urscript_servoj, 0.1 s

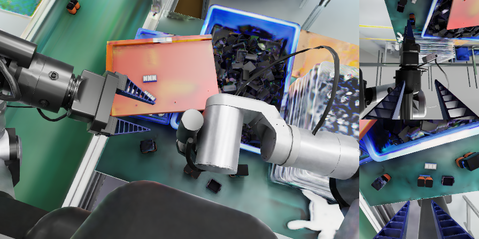R joints -85 -42 66 -120 -84 88 19, 260 -18 172, 5 8 -100, -21 -97 -9, 42. L joints -26 49 22 -132 110 92 -69, 282 103 365, 14 -81 -57, 99 17 0, 57. Camera 143 -10 835, 30 10 -95, 30 -95 0
servoj([-1.4884, -0.7299, 1.1446, -2.0953, -1.4659, 1.5337, 0.3340]) # right
rq_move(150) # right
servoj([-0.4606, 0.8599, 0.3840, -2.3025, 1.9141, 1.6051, -1.1990]) # left
rq_move(115) # left

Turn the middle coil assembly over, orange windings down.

servoj([-1.4416, -0.6458, 1.2721, -2.0470, -1.3400, 1.5093, 0.4246]) # right
rq_move(151) # right
rq_move(114) # left
